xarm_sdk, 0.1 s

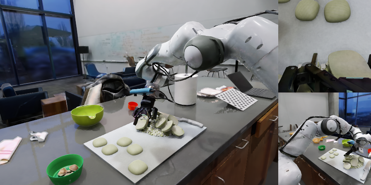R 639 -10 41, -22 64 -74, 97 11 -19, 88. Camera 51 507 429, 73 -64 -26, -67 -74 -4
arm.set_servo_cartesian([639.0, -9.7, 40.5, -165.2, -40.2, 87.0])
arm.set_gripper_position(848)

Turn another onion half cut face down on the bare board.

arm.set_servo_cartesian([647.3, -12.0, 34.4, -166.9, -41.6, 87.6])
arm.set_gripper_position(850)
